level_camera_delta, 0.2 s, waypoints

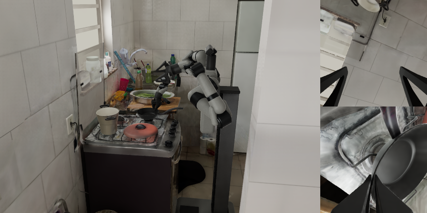R -44 758 1997, -28 88 -38, -54 -47 -70, 6. L -14 380 1549, -91 37 17, -2 38 -93, 89. Camera 832, 0 34 94, 100 0 0

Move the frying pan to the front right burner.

R504514500500500501494
